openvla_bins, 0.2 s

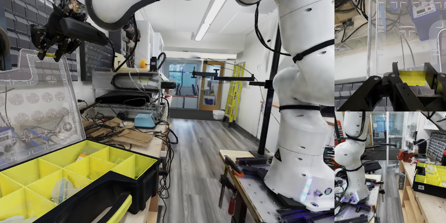R -388 -180 520, -66 63 41, -41 16 -90, 43. Camera 337, 5 -98 -20

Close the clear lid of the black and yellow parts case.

145 125 119 125 129 123 9
